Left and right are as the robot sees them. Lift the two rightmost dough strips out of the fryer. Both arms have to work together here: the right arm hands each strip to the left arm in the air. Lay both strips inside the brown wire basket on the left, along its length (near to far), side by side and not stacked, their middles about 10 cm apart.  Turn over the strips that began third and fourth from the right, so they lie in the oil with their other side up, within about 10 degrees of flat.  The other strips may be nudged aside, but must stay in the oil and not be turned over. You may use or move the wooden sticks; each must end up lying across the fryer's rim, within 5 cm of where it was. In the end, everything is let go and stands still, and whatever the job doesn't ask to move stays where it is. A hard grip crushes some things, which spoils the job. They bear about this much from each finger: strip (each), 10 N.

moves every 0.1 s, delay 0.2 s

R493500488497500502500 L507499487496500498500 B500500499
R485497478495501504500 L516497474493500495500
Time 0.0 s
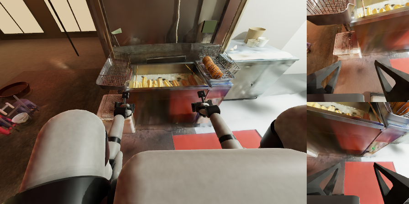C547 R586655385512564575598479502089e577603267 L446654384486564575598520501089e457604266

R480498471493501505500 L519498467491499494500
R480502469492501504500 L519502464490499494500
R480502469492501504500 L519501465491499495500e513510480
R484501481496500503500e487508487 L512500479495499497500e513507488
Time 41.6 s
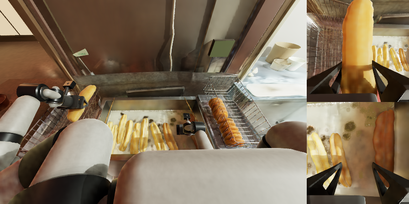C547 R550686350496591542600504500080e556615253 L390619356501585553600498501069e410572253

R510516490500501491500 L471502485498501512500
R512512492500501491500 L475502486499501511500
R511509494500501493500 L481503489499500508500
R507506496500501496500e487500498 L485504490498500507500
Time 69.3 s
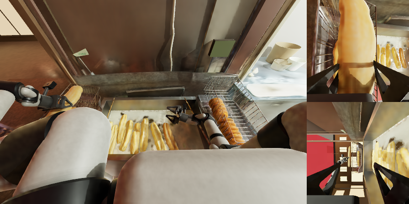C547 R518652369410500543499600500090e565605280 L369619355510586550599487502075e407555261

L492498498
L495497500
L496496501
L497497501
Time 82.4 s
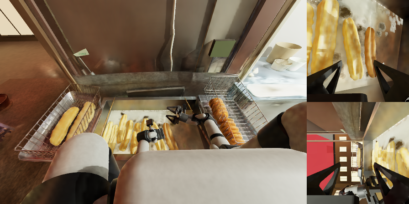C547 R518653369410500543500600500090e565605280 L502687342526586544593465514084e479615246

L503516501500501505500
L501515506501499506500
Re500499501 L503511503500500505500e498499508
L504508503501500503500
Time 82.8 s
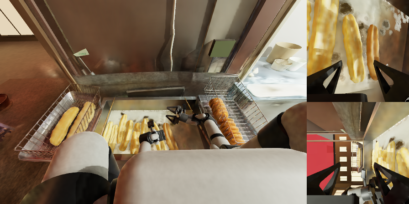C547 R518653369410500543500600500090e565605280 L502693341521587544594470515084e479615247

L501510507502500504500
Re500499501 L500510502500500504500e498499508
L502510502500500504500
L502511507
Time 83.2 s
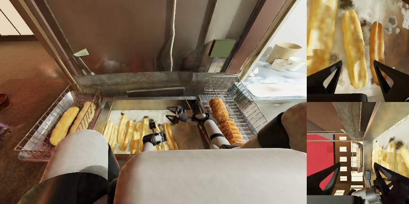C547 R518653369410500543500600500090e565605280 L504697342517588545595474515084e479615250

L500515505
L500513504
L497507506
L498505506
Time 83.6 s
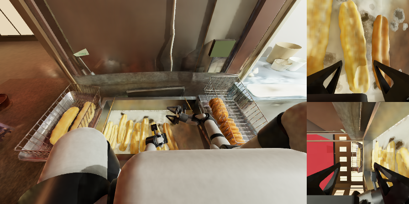C547 R518653369410500543500600500090e565605280 L505703341514589544596477515084e480615253

L498505506
L498507504
L497506505
L498506505
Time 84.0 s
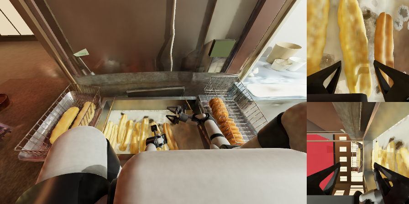C547 R518653369410500543500600500090e565605280 L505707341514589544596477515084e480614256

L498505506
L498502505501501500495
L497500505501501500495
L497499504501500501495
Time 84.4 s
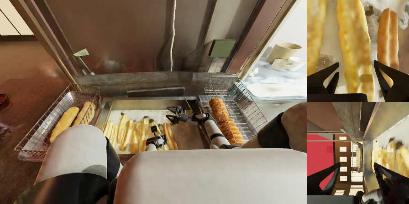C547 R518653369410500543500600500090e565605280 L505710342514589544596477515083e480614258

L496499503500500501495
L497500502500500501495
L497500502500500501495
L497500502500500501495
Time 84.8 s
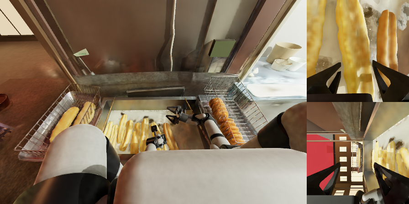C547 R518653369410500543500600500090e565605280 L505709342514588545596477515075e480614259

L498499502500500500495
L499500501500500500495
L500500500500500500495
L500500500500500500495
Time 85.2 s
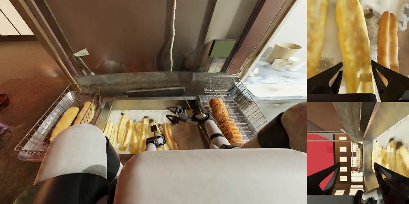C547 R518653369410500543500600500090e565605280 L505709343514588545596477515069e480614259

L500500500500500500495
L500486503501500497509
L500472505501501494500
L501462508501501490500
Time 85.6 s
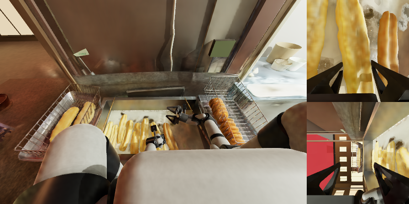C547 R518653369410500543500600500090e565605280 L504709343514588545596477515068e480614259

L504462505500501488500
L504467502500502484500e504503483
L503471502501502481500e505502487
L500473502501501481500
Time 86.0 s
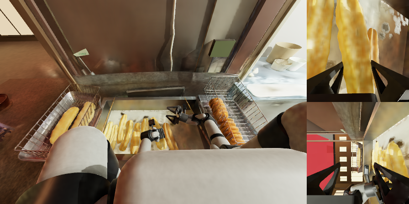C547 R518653369410500543500600500090e565605280 L504695347524586546593467513068e477615254

L506470504501502480500
L504468506502502481500
L500469507502501481500
L502471509502502481500
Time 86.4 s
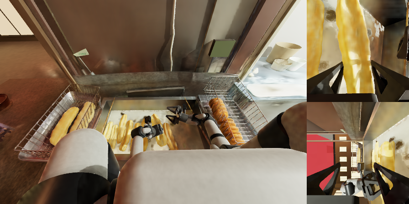C547 R518653369410500543500600500090e565605280 L505682348550574546580440510068e476615251

L502474509502502481500
L502477507502502481500
L502481505501502481500
L501482504501502481500
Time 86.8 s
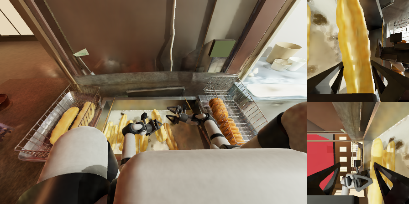C547 R518653369410500543500600500090e565605280 L505671352568557547561421507068e473615254

L501479506502502480500
L501479507502502480500
L500479507501502481500
L499479506501502481500
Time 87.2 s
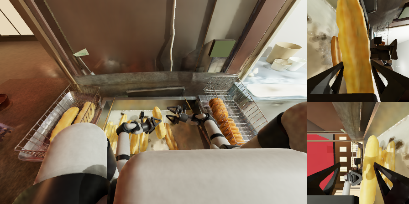C547 R518653369410500543500600500090e565605280 L505665353580538546541409504068e469614257

L500478507502502481500
L499479507502502482500
L499479506502502482500
L500486504501501489500
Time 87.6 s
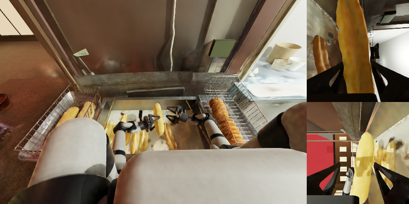C547 R518653369410500543500600500090e565605280 L505657356589512544513401501068e463612263

L502494502500501496500
L503498500
L503498500
L503498499
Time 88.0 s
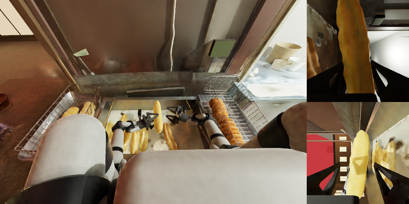C547 R518653369410500543500600500090e565605280 L504653357590501543501400500068e460610266

L503498499
L502498500
hold
hold
